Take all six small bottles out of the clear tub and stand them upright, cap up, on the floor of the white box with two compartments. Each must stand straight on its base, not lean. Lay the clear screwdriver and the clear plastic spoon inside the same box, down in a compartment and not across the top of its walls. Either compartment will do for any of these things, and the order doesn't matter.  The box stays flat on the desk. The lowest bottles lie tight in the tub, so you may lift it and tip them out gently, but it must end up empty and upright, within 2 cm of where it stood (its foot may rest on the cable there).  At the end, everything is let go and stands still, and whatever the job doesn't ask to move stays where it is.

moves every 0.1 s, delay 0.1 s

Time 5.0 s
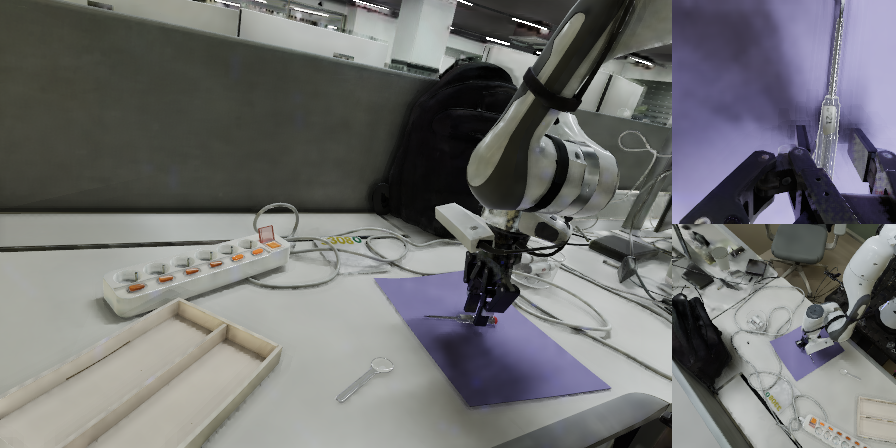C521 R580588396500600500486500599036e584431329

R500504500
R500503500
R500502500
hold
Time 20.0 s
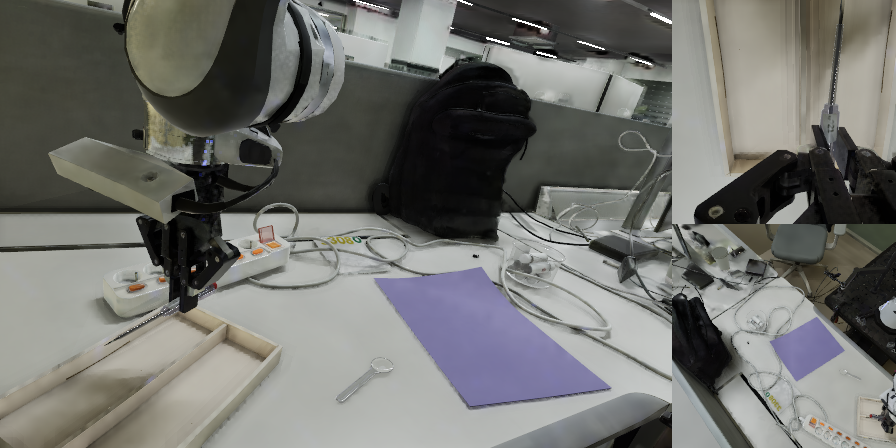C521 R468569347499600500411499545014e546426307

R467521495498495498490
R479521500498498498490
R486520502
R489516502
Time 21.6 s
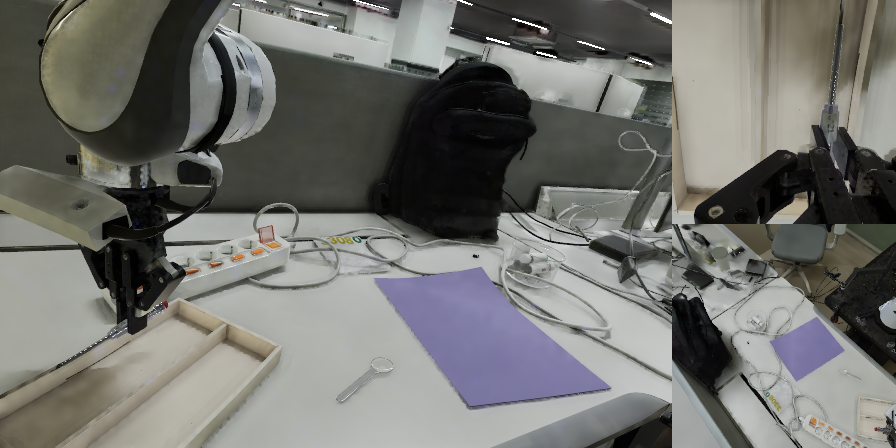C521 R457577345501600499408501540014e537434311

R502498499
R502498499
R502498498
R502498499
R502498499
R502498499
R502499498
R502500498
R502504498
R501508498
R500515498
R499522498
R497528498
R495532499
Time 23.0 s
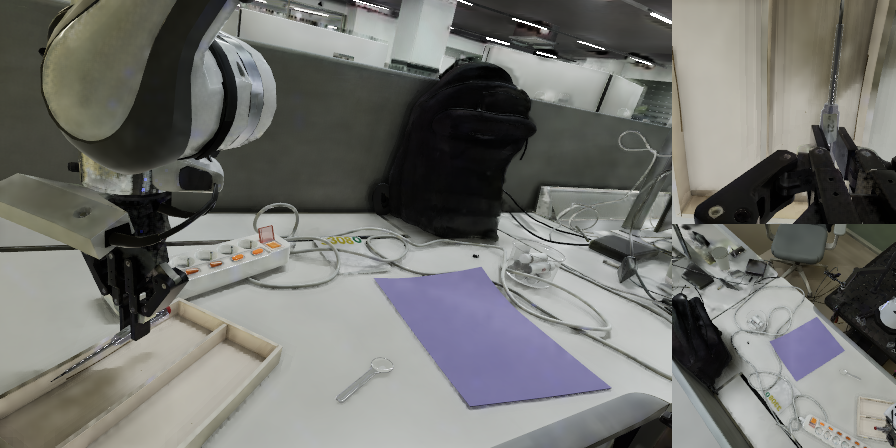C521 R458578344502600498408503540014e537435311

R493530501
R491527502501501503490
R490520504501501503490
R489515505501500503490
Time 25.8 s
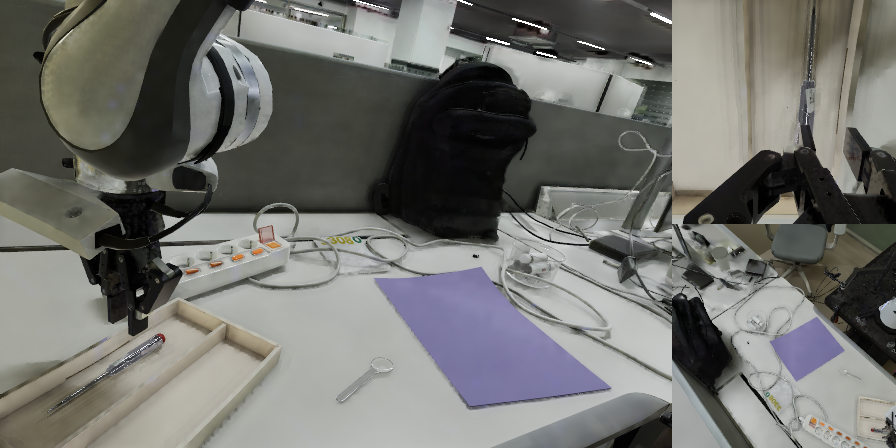C521 R456577346499600502409498542030e537435310

R581492495496507499500
R596492497497509501500
R605490499498509501500
R611489499499509501500
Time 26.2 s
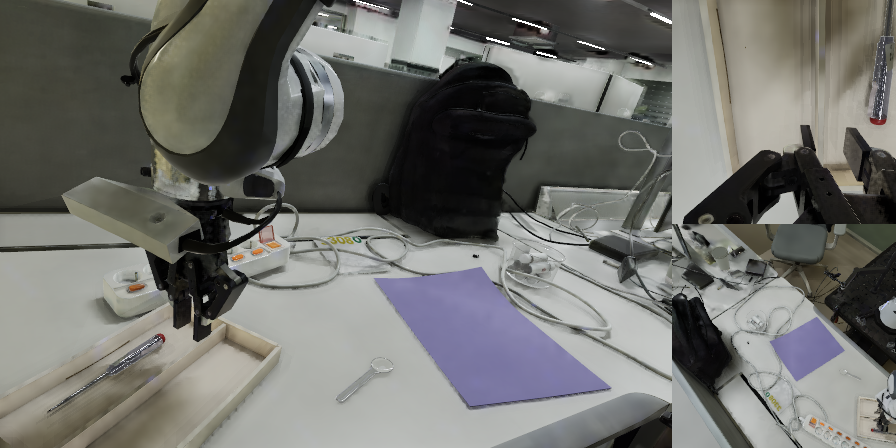C521 R477578348501600500413501549030e545428309

R611488498499509501500
R605488496499509502500
R599489495500509502500
R581492495500507502500
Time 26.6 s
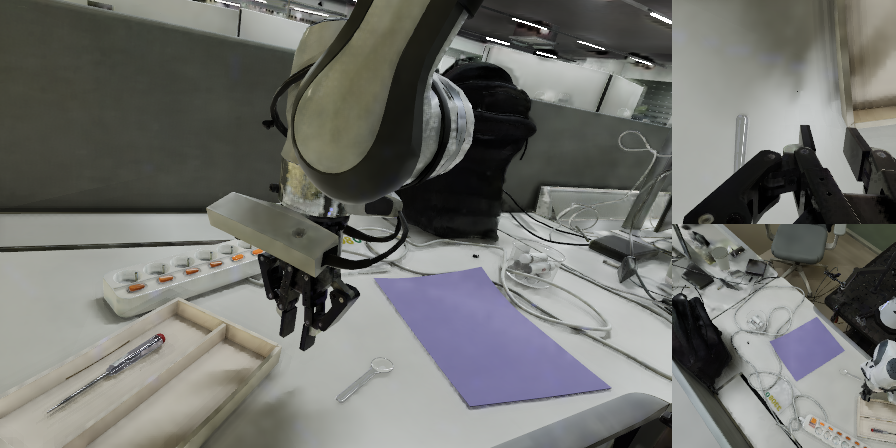C521 R508578351501600499419502558030e556421307

R565495495500505501500
R542497494
R525498494
R513498495
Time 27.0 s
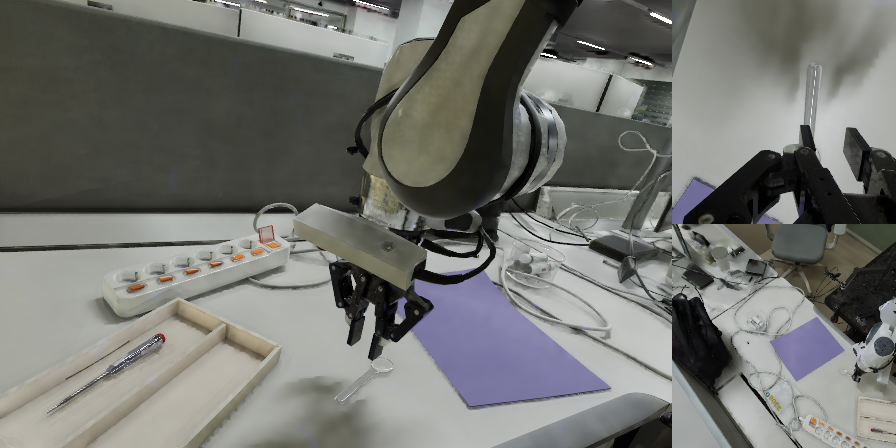C521 R526578351501600498423502563030e563417306

R508497496
R506496497
R506496497
R506496497
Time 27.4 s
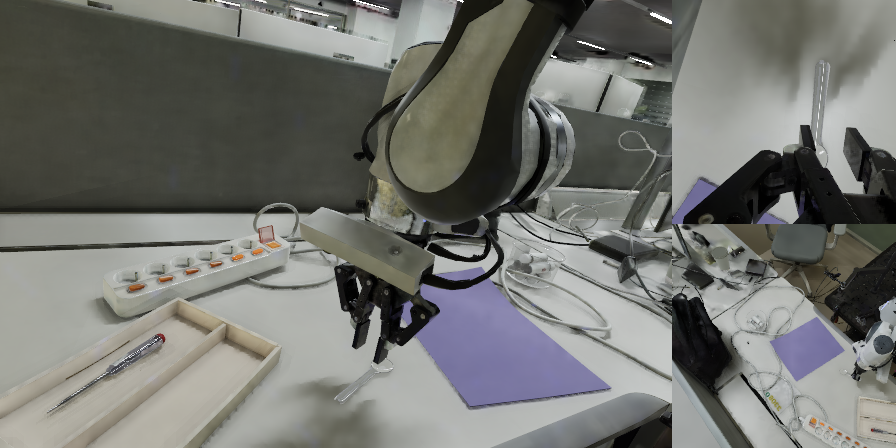C521 R528578351501600498423502564030e563417306

R506496497
R504496498
R501497498
R499498499
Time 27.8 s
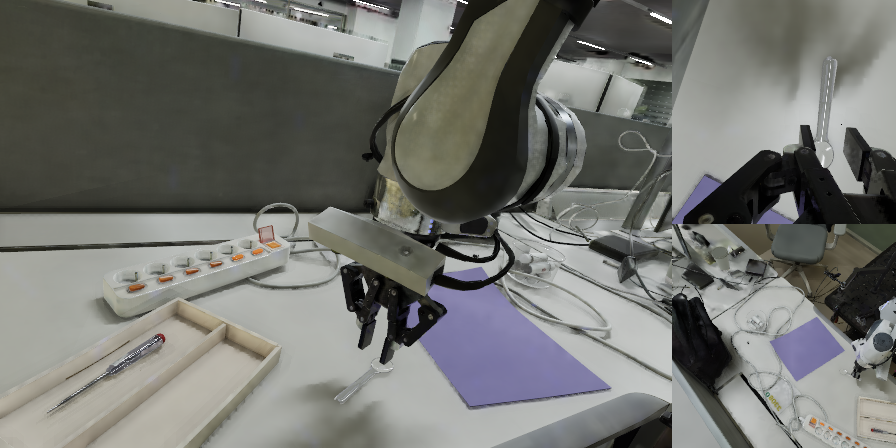C521 R529578350500600499422501563030e564417305

R498499499
R498500499
hold
hold
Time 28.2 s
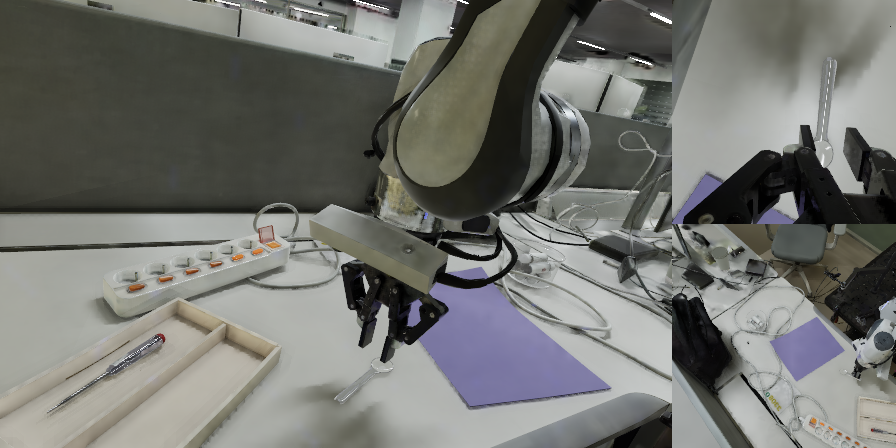C521 R529577350500600499422501563030e564416304

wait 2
R499503500
R499505500
R498511501500501500500
R496516502
R496521502500502500500
R496523503
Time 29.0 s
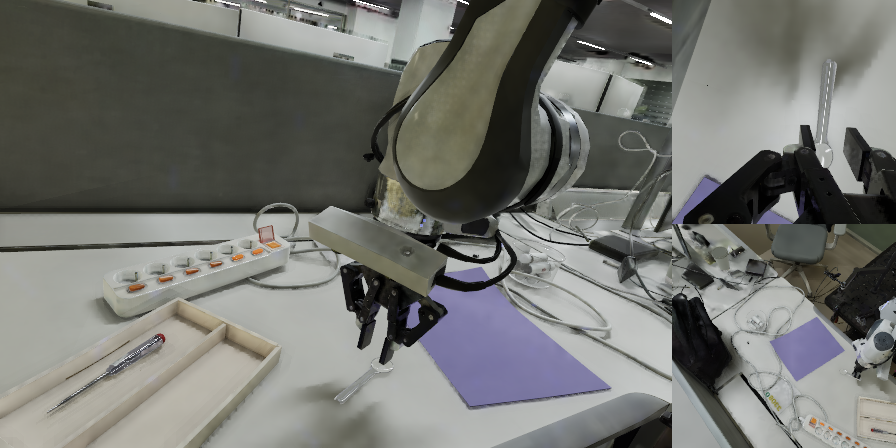C521 R529578350500600499422500563030e564417305

R496524504
R495524505
R495520506
R495519506
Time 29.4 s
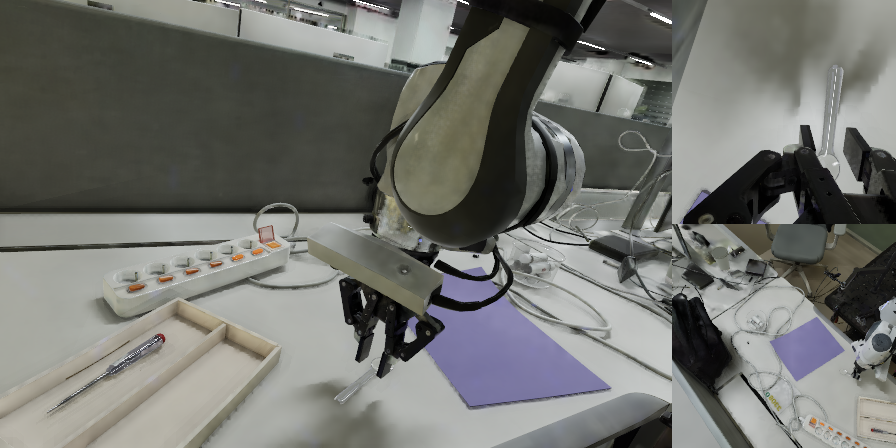C521 R529583349499600498423500564030e562419309

R496518506
R496518506
R496515506
R496515506
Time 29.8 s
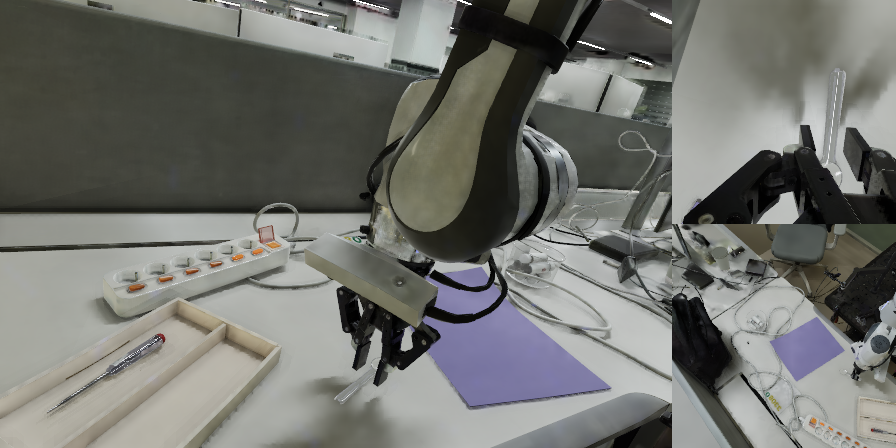C521 R529585349499600498423500564030e560421311

R497514506
R497513506
R497513506
R497511506
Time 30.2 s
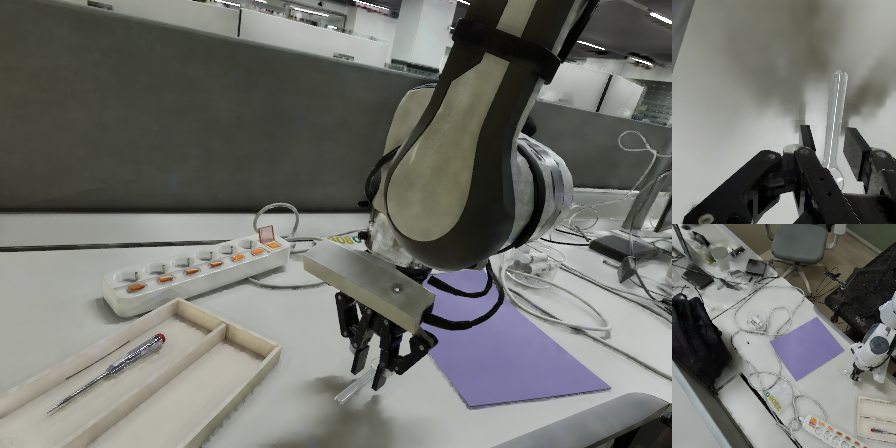C521 R529587349499600498423500564030e559423313

R497511506
R497509505
R497509505
R497508505
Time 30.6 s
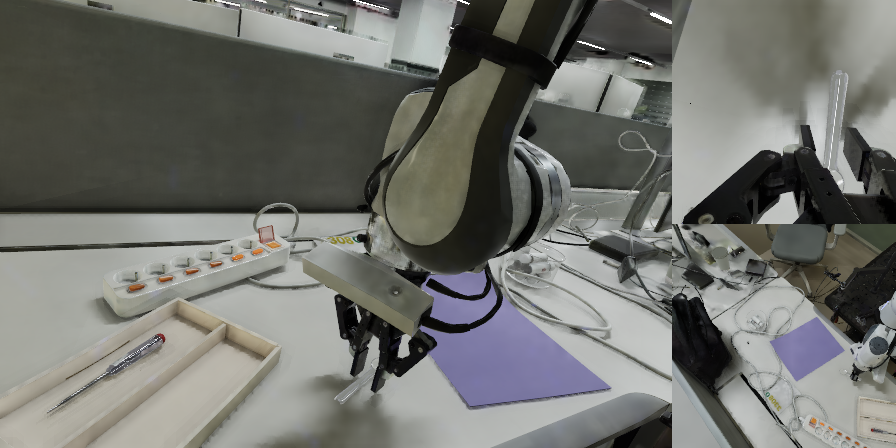C521 R529588349499600498423500564030e558423313

R497508505
R498507505
R498506503
R499504502
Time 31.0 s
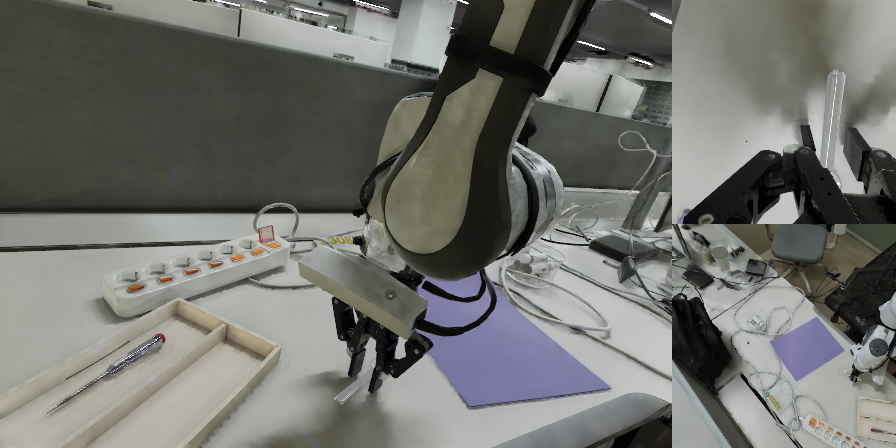C521 R528589350500600499423501564030e557424314

hold
hold
hold
hold
R501499499500500500471
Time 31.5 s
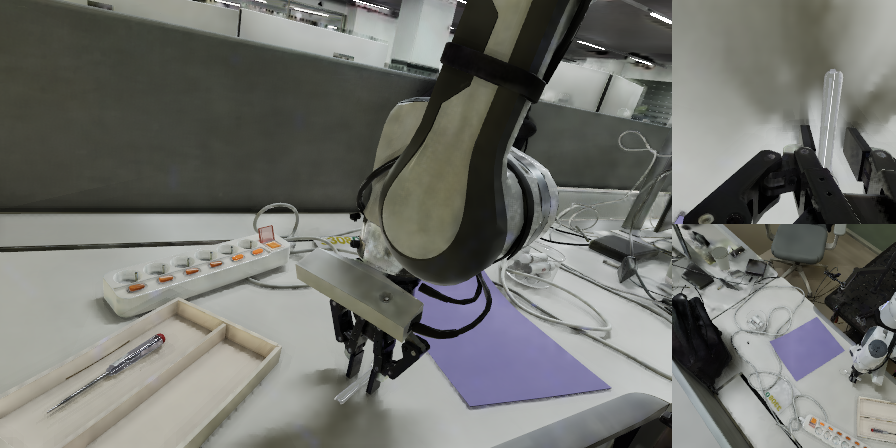C521 R528590351500600499423501564030e556425315

R501499499500500500471
R501499499500500500474
R502499498500500500484
R502499498500500500489
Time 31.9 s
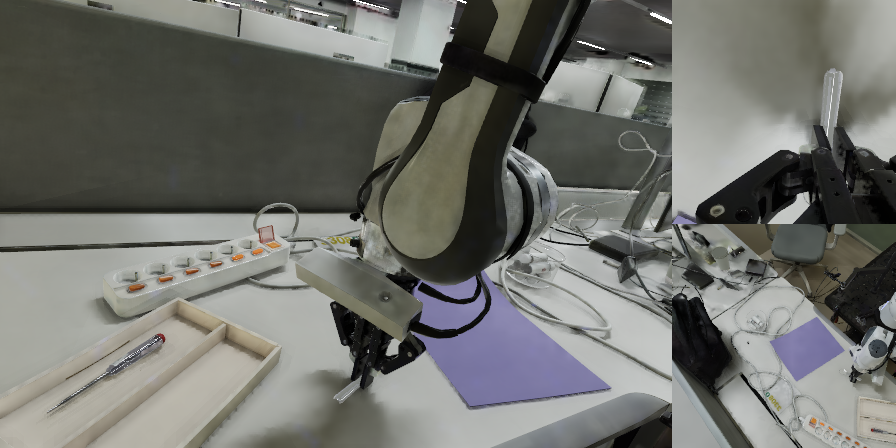C521 R527590351500600499423500564011e556425315

R502499498500500500489
R502499498500500500489
R502499498
R502499498
R502499498
R502499498
R502497498
R501494498
R501482499
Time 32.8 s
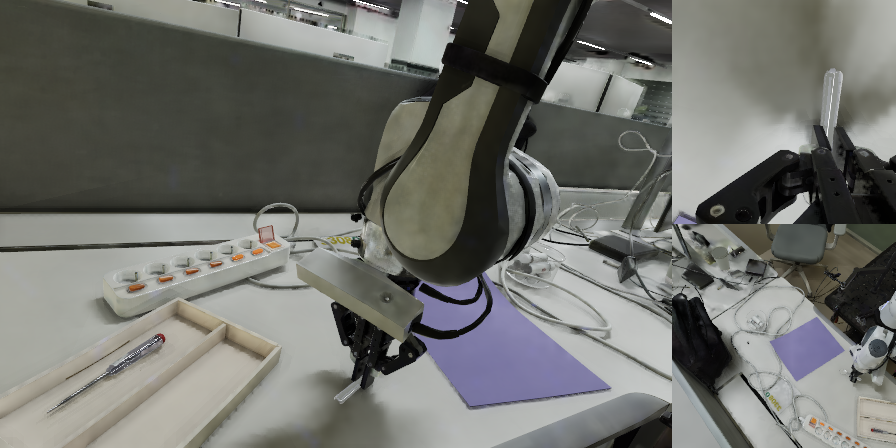C521 R528590351500600499423500564011e556425315

R500470500
R496455499
R492445498
R478447492499498500490
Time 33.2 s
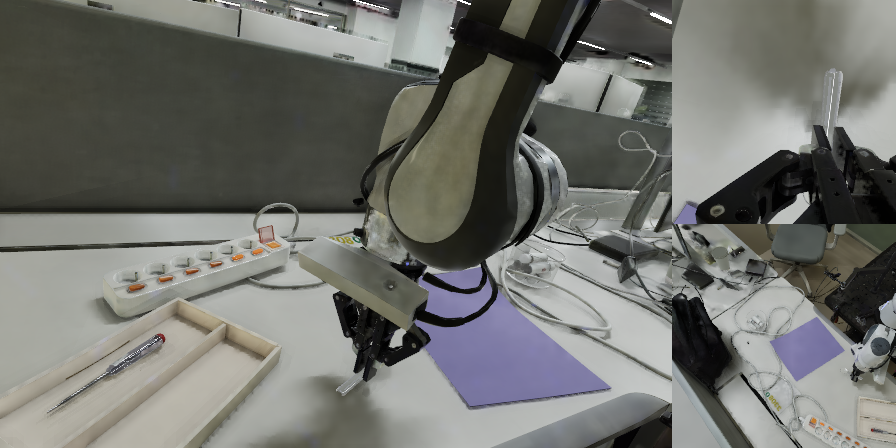C521 R527585350499600500423500564011e559422311

R467454486499496500490
R447469478499493500490
R432481472499492499490
R416490468498492499490
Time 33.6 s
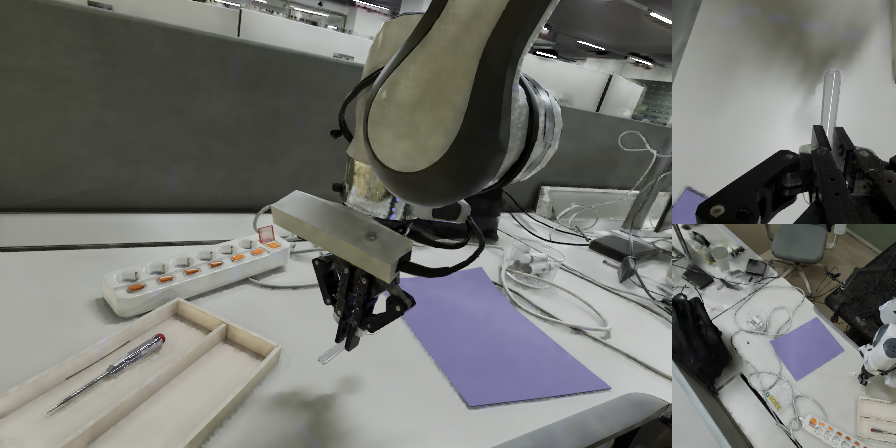C521 R517574347499600500420499561011e562416301

R405494468498491499490
R400498470498490499490
R399501472498490499490
R401504474498491499490
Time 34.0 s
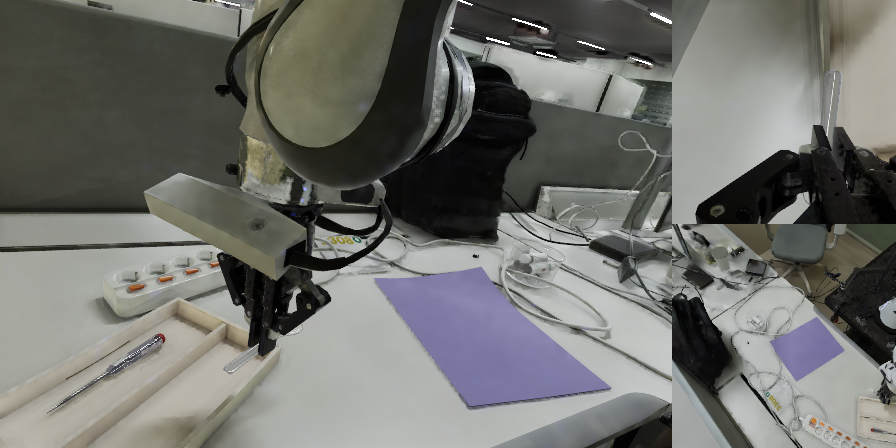C521 R492570335499600501415499552011e554417297

R404506475498491498490
R416508479498493498490
R426509483498494498490
R446512490498496499490
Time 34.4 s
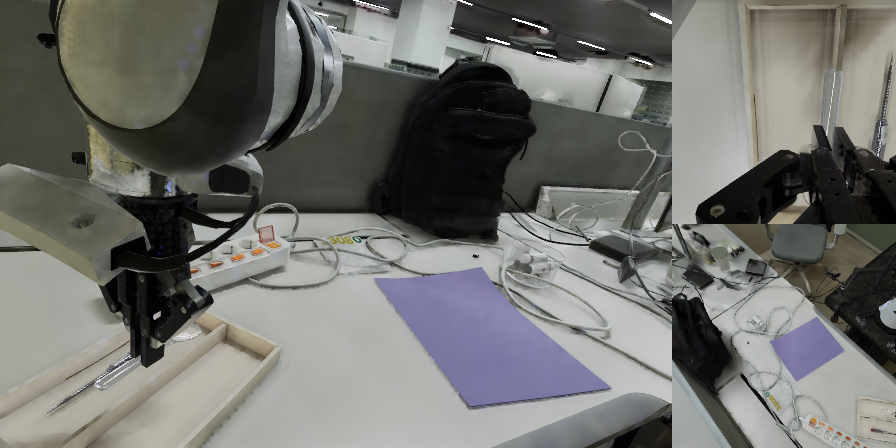C521 R467571326499600500410499543011e544423298

R461514495498498499490
R476514499
R484513501
R488509501
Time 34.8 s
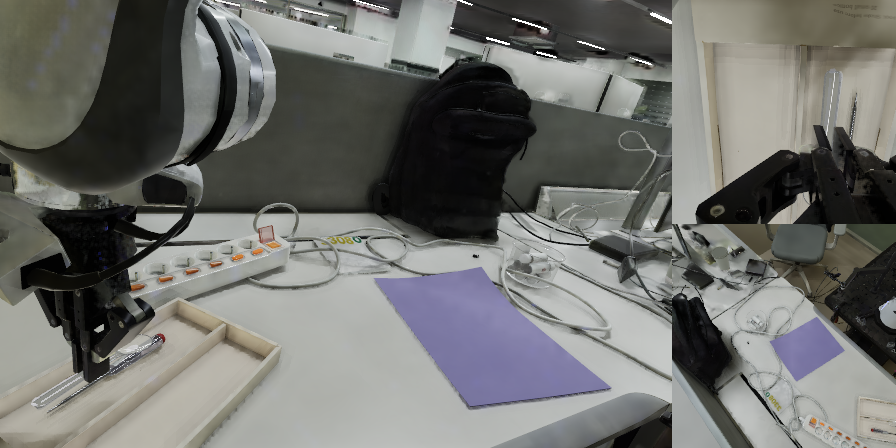C521 R458575323499600499409499541011e538428300

R489505501
R489502502
R490500502
R490499502
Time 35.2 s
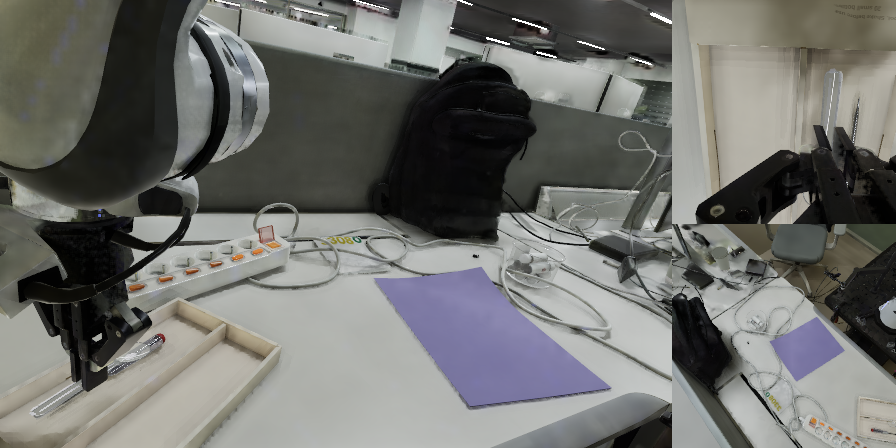C521 R457577323500600499409500541011e536429301

R490499501
R490499501
R492500501
R495500500
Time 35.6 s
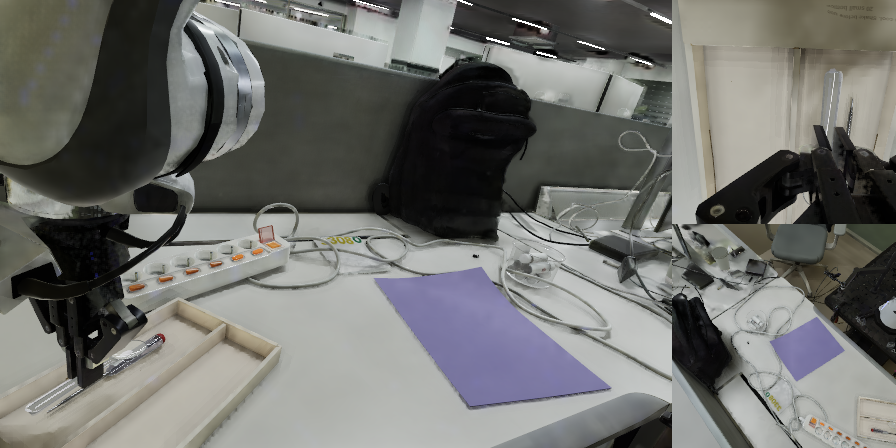C521 R456576324499600499409500541011e536430301

R497501499
R499500499
hold
hold
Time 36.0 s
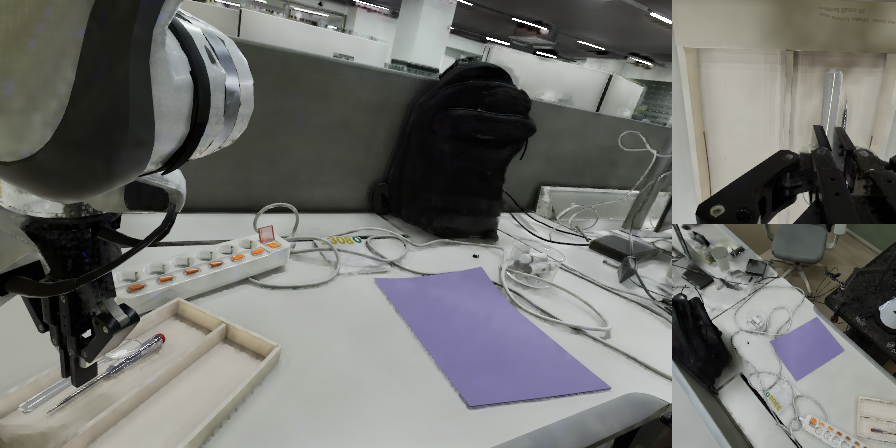C521 R455577324500600499409500541011e535431302

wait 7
R501500499
R501501500
R502505500
R502509500
R502516501
R502522501
R500520502
R498520504
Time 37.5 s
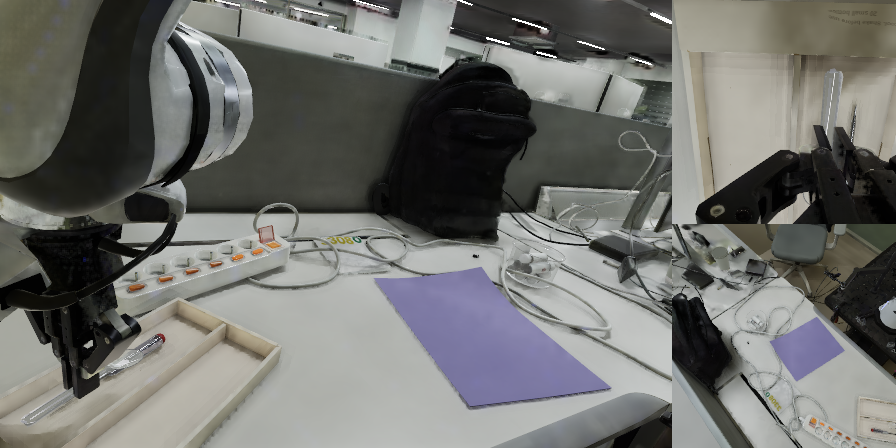C521 R456579323502600497409503541011e534432302

R495519506
R494518507502499502490
R493517507502499502490
R493516506502499502490
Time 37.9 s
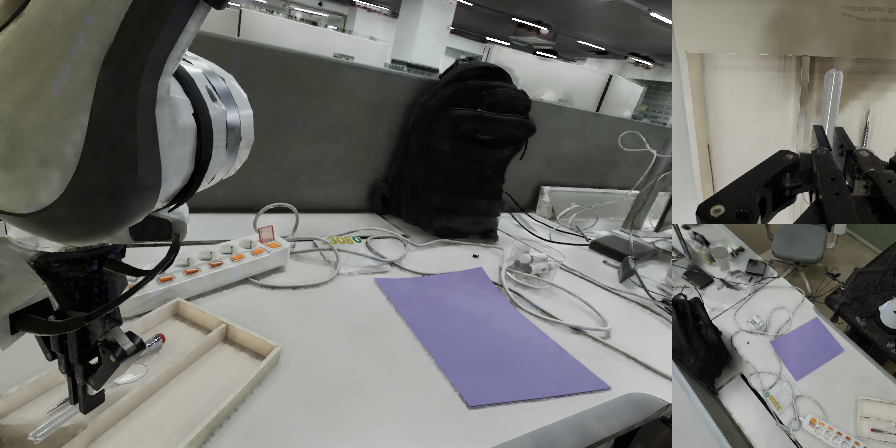C521 R457583323502600497409504541011e532434304

R493516506502500503490
R493515506503500503490
R494513506503500503490
R494510505502499502490
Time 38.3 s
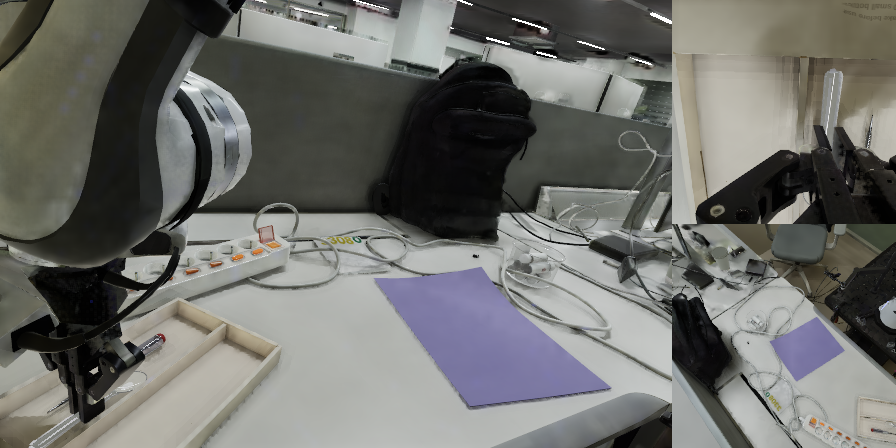C521 R457586323502600497409503541011e531436304

R494508505
R494506506
R495506506
R496505505
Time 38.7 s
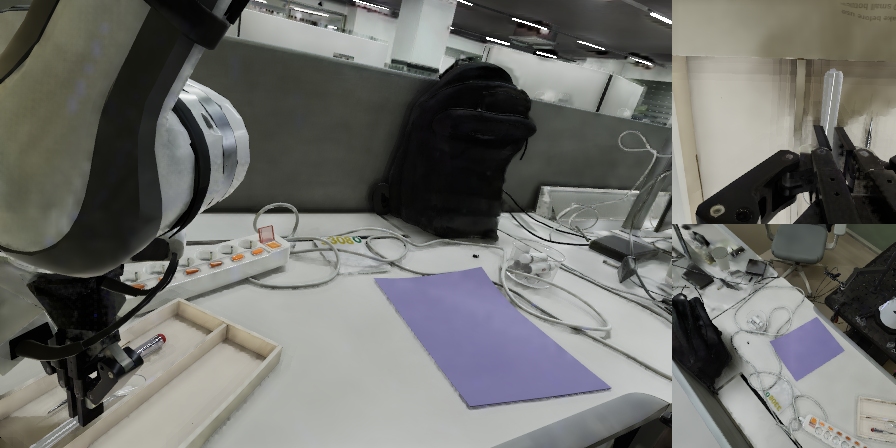C521 R456587323502600498409503541011e530437304

R496505504
R497504503
R498502501
hold
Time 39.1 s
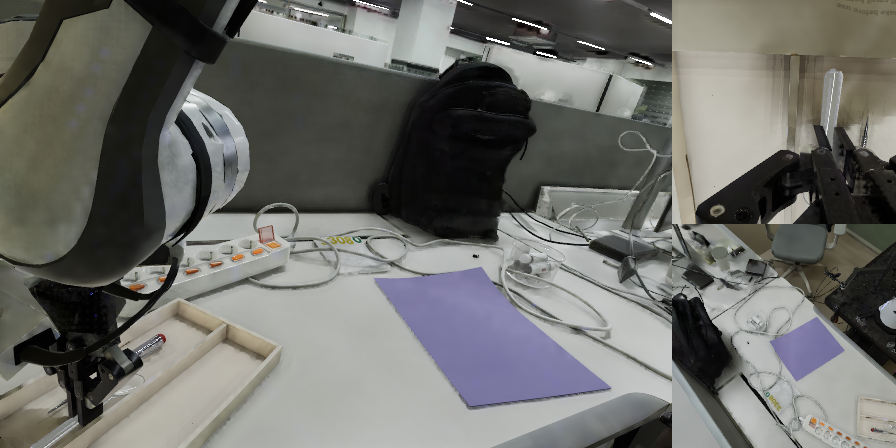C521 R456589324501600499409501541011e529438304

hold
hold
R501499500500500500514
R501499500500500500509
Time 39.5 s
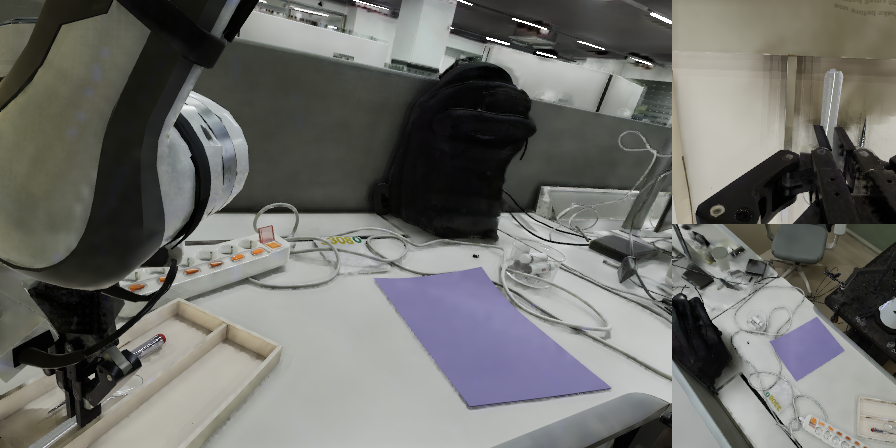C521 R455589324500600499409501540011e529438304

R501499500500500500508
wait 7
R501495500
R501492500
R501478500
R501464500
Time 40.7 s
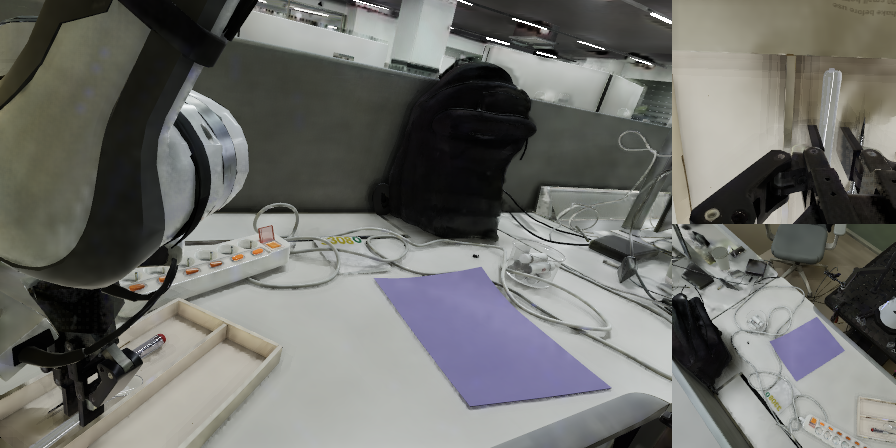C521 R455588324500600499409500540020e530437304

R505456500500501499505
R511452498499501498505
R524454501499503496500
R536457506499505495500
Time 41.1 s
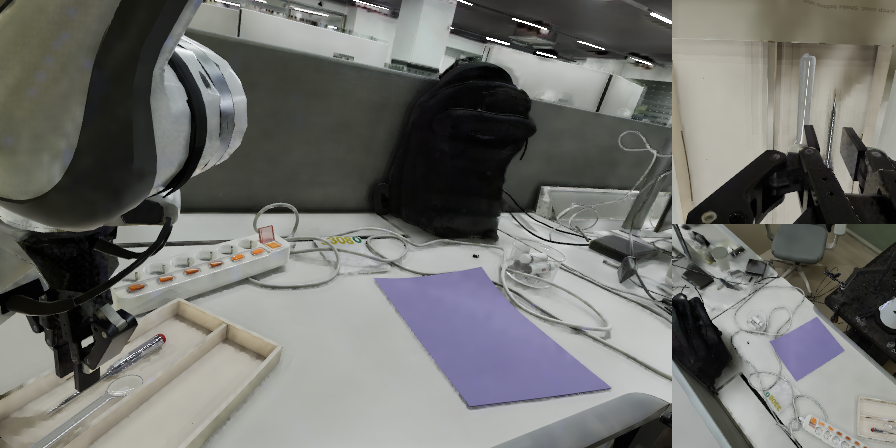C521 R453578327499600502409498541025e533432302

R554461518500509493500
R568463527501512492500
R582471536502515491500
R590478541503517490500
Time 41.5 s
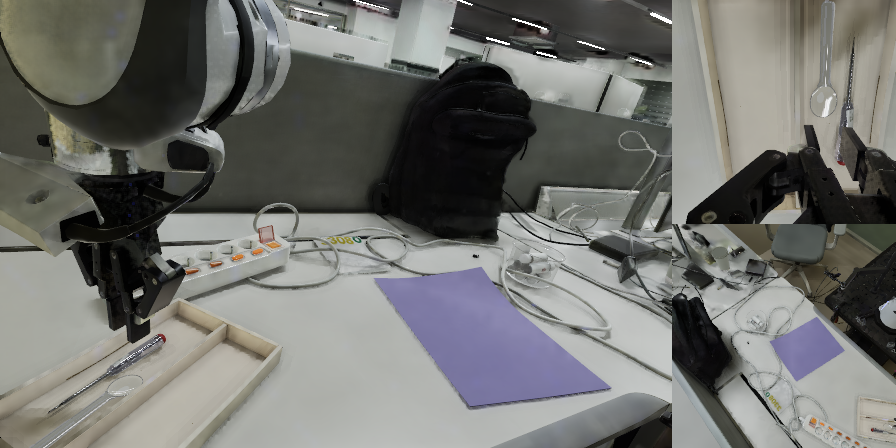C521 R465568335504600505412501548025e542424299

R594486542504519490500
R595491542505519489500
R594494542505519489500
R592495543505518489500
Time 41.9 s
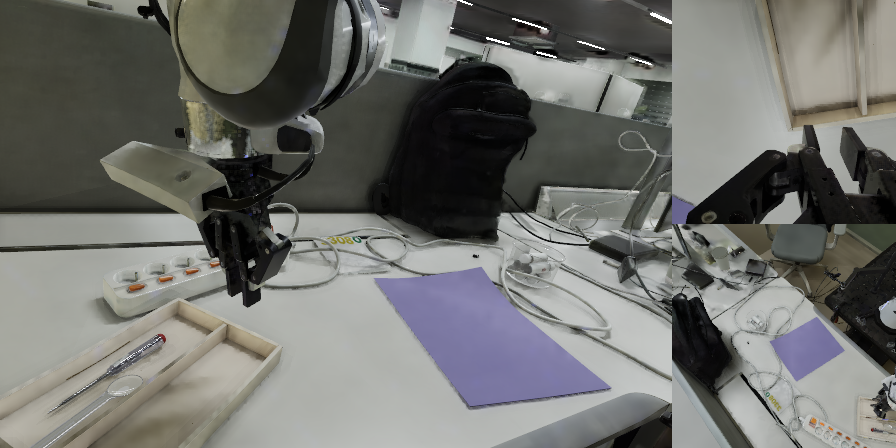C521 R491565351514599509423506563025e550419298

R591495543506518489500
R590495544506518489500
R589495544506519489500
R588495544505519489500
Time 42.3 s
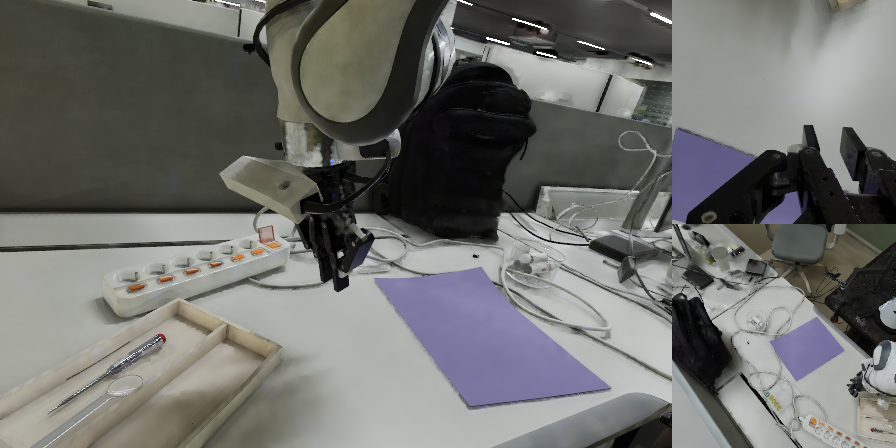C521 R517564368526596512436508576025e556418300

R587495545505519489500
R586497546506518489500
R584498549506518489500
R583501551506518488500
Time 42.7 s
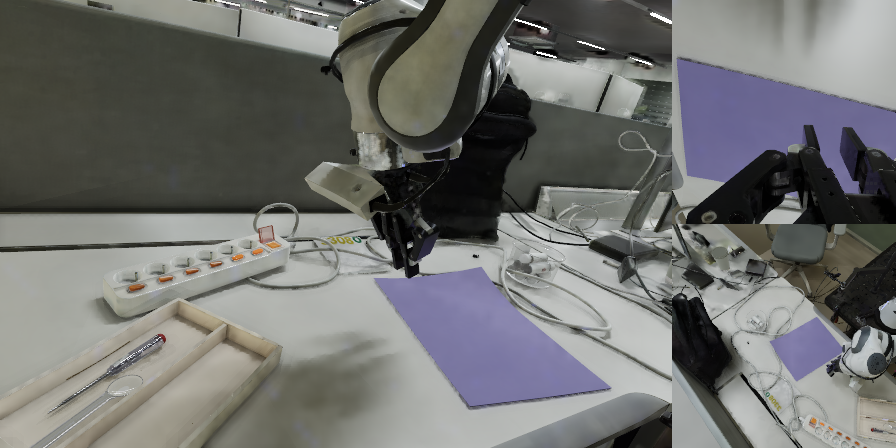C521 R544563383537592513452507588025e560418304

R582502553505518488500
R582504555505519488500
R582505556505519487500
R583505557505518487500
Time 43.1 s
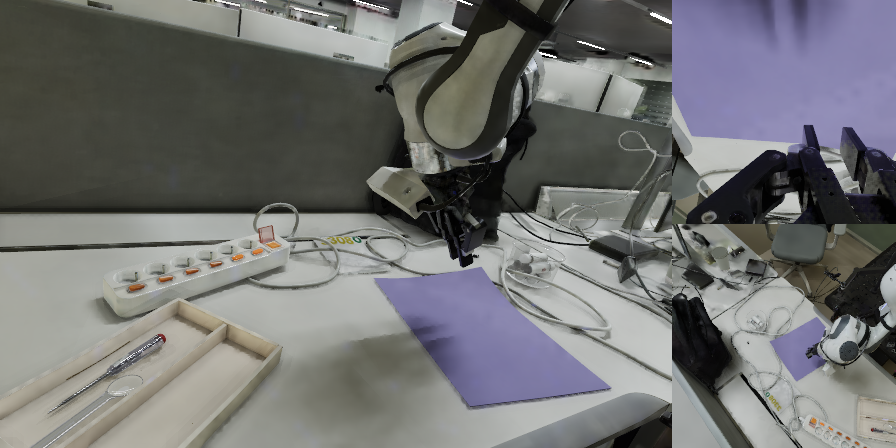C521 R570561398547587511470504595025e561421311

R583506558505518487500
R583506558505518487500
R583507558505518487500
R582508558505519488500
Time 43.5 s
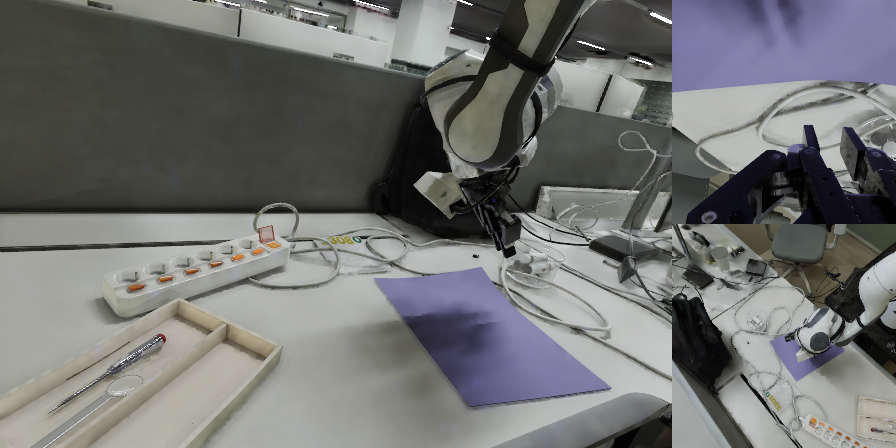C521 R595561414558581507488500599025e562429322

R577509555505518489500
R571510552504518490500
R556512542503515492500
R543513534502513494500
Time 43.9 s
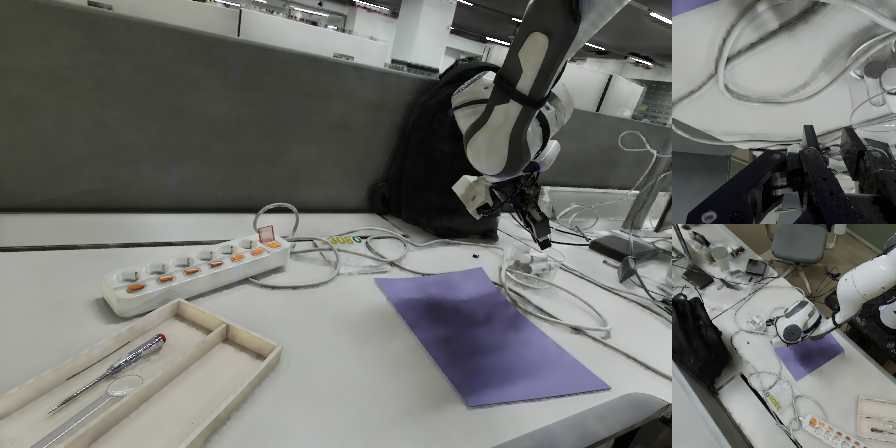C521 R619559430567574503503493600025e564440333

R526513522500509496500
R514511514499507498500
R505510506499505500500
R501509501498504501500
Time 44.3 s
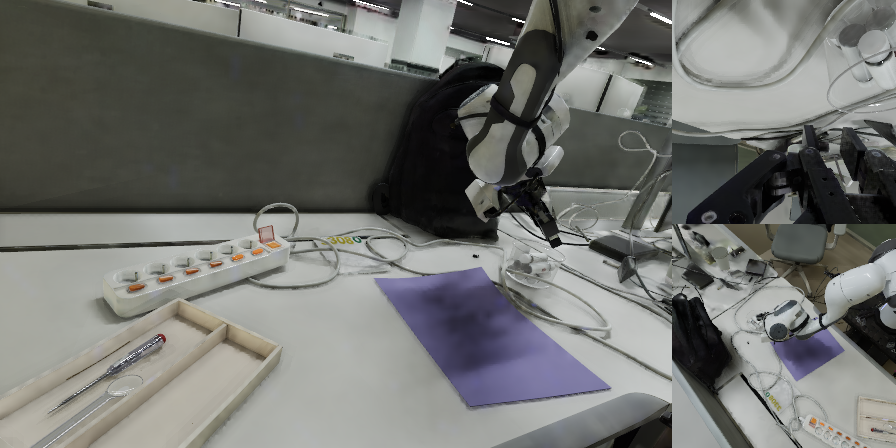C521 R628561437571570501509490599025e565448340

R501508498498504501500
R501508496498504501500
R501509496498504501500
R501508497498503501500
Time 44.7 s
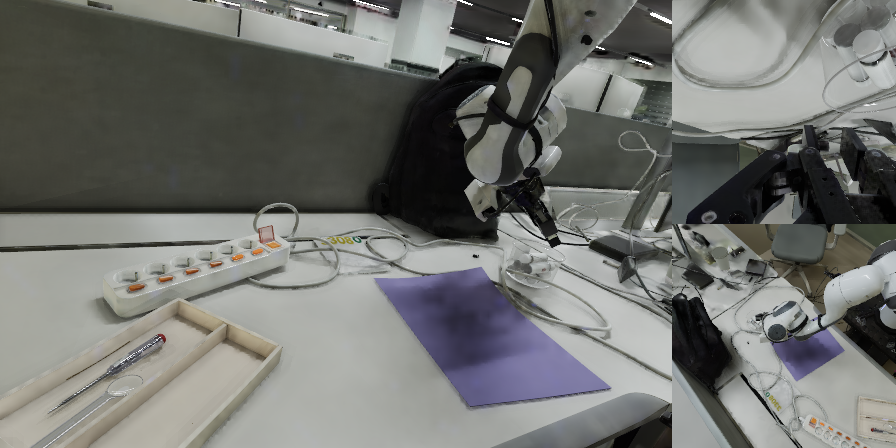C521 R628561438571570500511490599025e565450340

R500507499
R499504500
R499502500
hold
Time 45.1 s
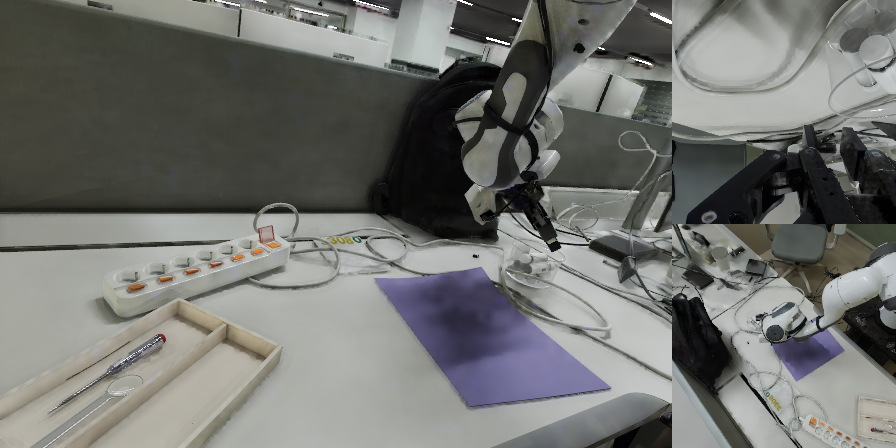C521 R629563437571570497513491599025e565451341

hold
hold
R499499499
R499499499
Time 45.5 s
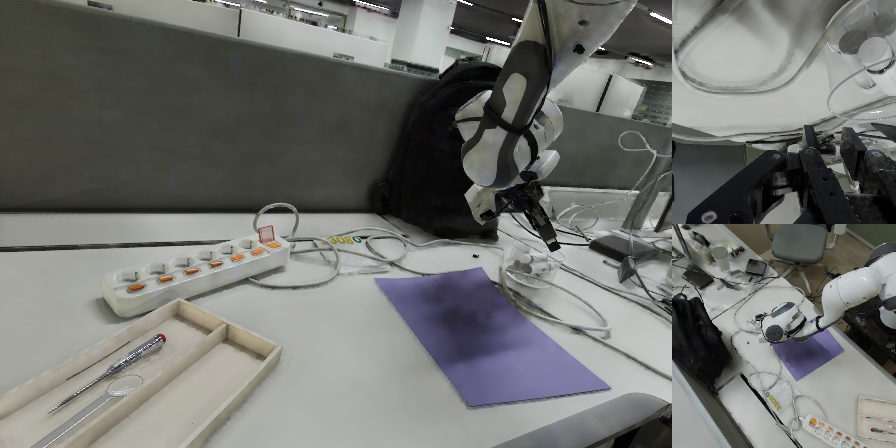C521 R629563438571571497513491599025e566452342

R499499499
R499499499
R499498499
R499498499
R499499500
R499500501
R498502504
R497504506
R499509508
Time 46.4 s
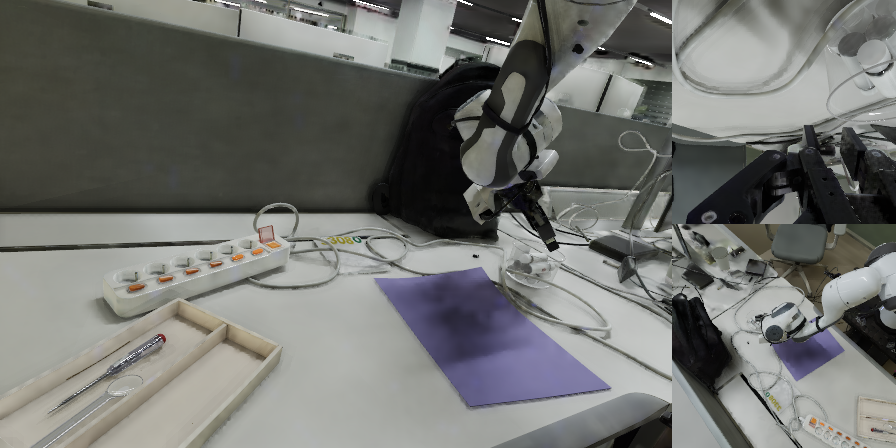C521 R628563438570571497513492599025e566452342

R502513508
R508520507
R512524505
R513525505
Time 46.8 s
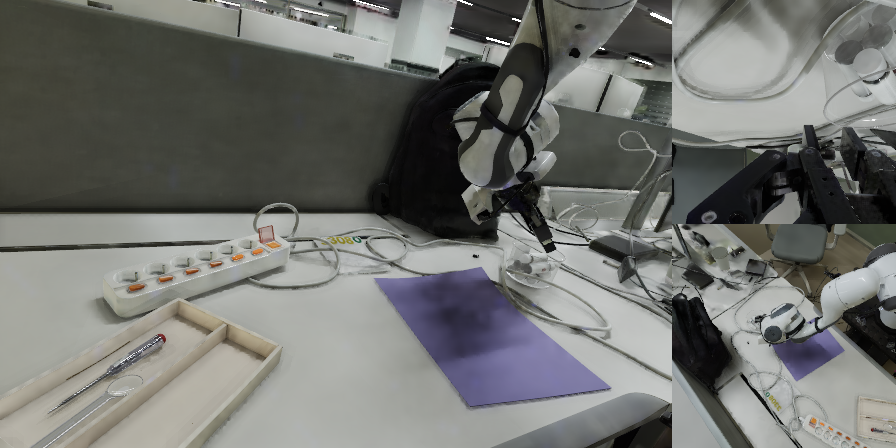C521 R628565438570571496514492599025e566453342

R510520506
R508518508
R506516509
R506516510503498500500
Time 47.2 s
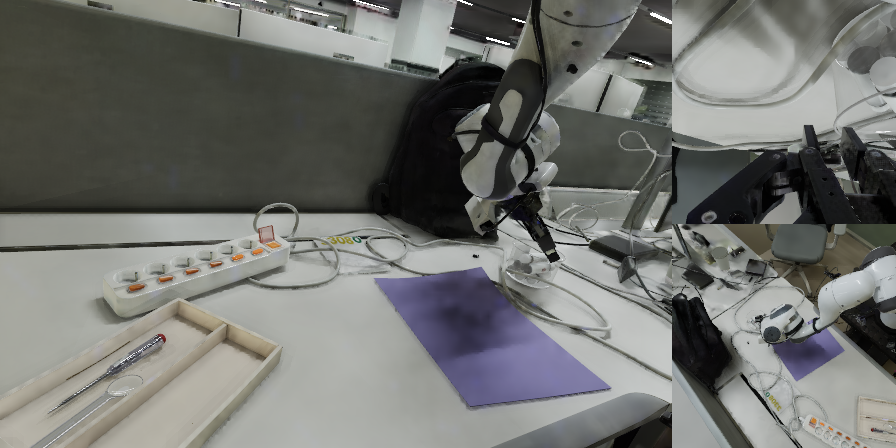C521 R631569437571571494514494599025e567456344

R506517509503498500500
R507517509503498500500
R506515508
R505513509
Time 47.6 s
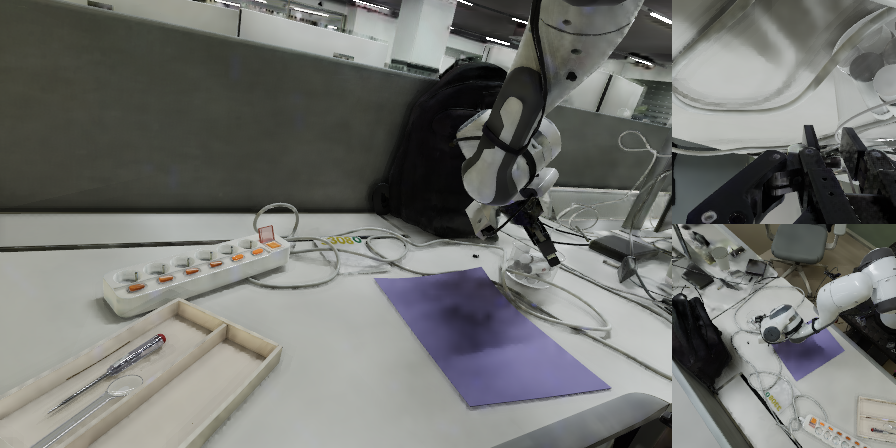C521 R632572438570571495514494599025e568458345

R504513509
R503511509
R503510508
R502509508
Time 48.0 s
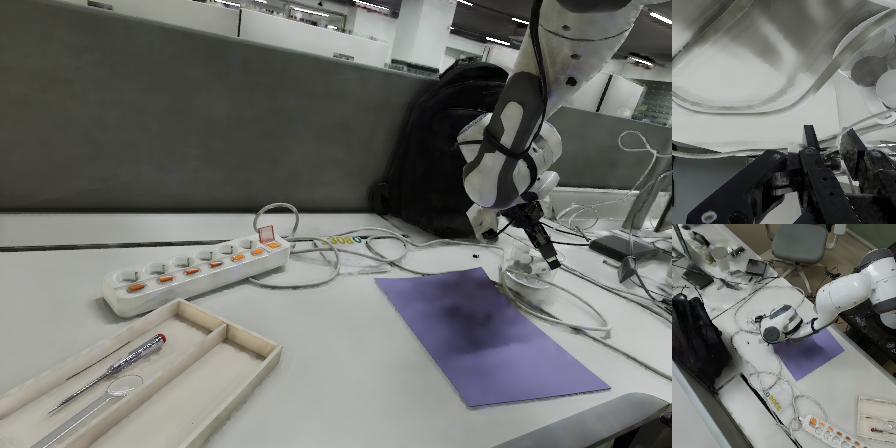C521 R633573438570571495514494599025e568459345

R502508508
R502508508
R502508508
R502507506
R502505504
